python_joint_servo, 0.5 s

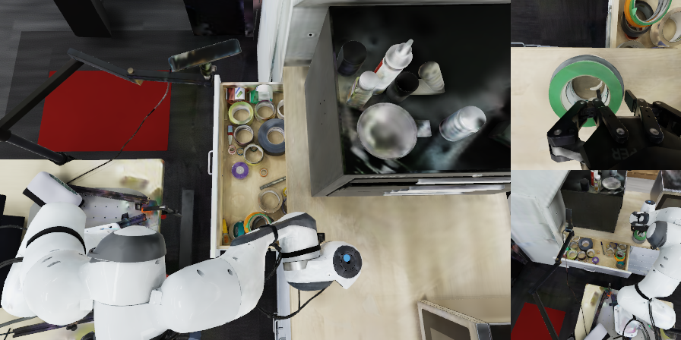R joints -16 43 16 -95 -16 135 8, 680 -17 68, -1 0 -100, 1 100 0, 42. Camera 481 37 1091, 0 22 -97, 100 -1 0
arm.servo_j([-0.273, 0.744, 0.286, -1.651, -0.286, 2.364, 0.148])
arm.gripper.move(0.042)

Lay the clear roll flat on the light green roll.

arm.servo_j([-0.253, 0.631, 0.308, -1.750, -0.265, 2.351, 0.189])
arm.gripper.move(0.041)
